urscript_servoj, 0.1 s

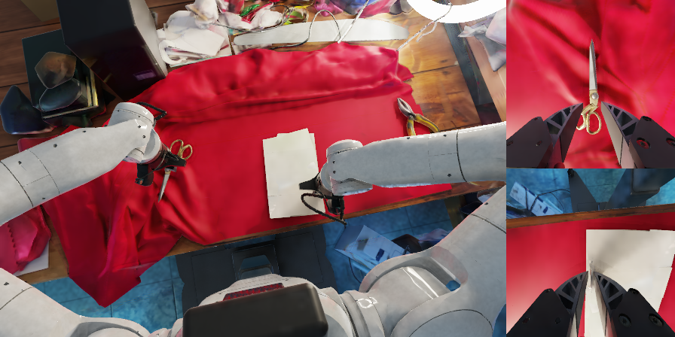R joints -150 37 108 -131 -27 -8 44, 240 -228 39, -1 0 -100, 8 100 0, 9. L joints 165 46 -140 -105 37 -47 -41, 375 187 72, -1 1 -100, 41 91 0, 39. Camera 145 -14 869, 21 -4 -98, -19 -98 0
servoj([-2.6209, 0.6385, 1.8856, -2.2897, -0.4708, -0.1395, 0.7698]) # right
rq_move(231) # right
servoj([2.8712, 0.7994, -2.4396, -1.8302, 0.6409, -0.8205, -0.7103]) # left
rq_move(145) # left

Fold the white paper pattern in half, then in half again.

rq_move(255) # right
servoj([2.8775, 0.8075, -2.4381, -1.8180, 0.6350, -0.8199, -0.7100]) # left
rq_move(148) # left
